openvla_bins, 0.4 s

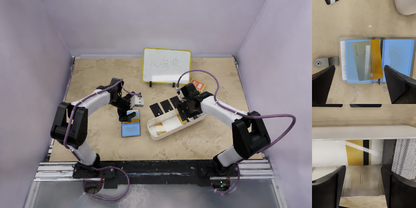R 174 66 991, -10 19 98, 92 -37 17, 63. L -144 49 1008, 55 37 75, 9 86 -50, 88. Camera 957, 1 -49 -87

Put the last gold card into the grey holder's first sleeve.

129 133 137 127 128 129 186 128 128 128 128 128 128 255
